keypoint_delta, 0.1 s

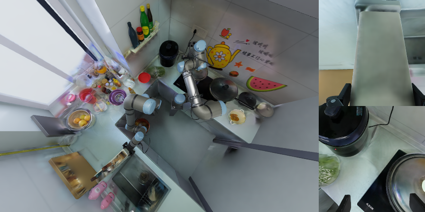R 275 781 734, -1 88 48, 100 1 1, 87. L -384 1036 -220, -57 58 -59, 72 1 -69, 86. Camera 1201, -3 96 27, 100 3 0

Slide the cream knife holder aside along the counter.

L506499512502498510529499462
